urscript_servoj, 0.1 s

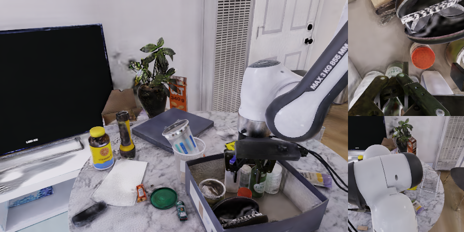R joints -1 20 9 -135 -7 156 63, 503 81 111, 0 1 -100, 76 65 0, 62. Camera 261 595 596, 65 -61 -45, -70 -72 -3
servoj([-0.0125, 0.3406, 0.1545, -2.3600, -0.1178, 2.7284, 1.1007])
rq_move(74)

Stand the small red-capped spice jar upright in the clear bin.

servoj([0.0275, 0.4806, 0.1055, -2.3124, -0.1636, 2.8208, 1.1360])
rq_move(72)
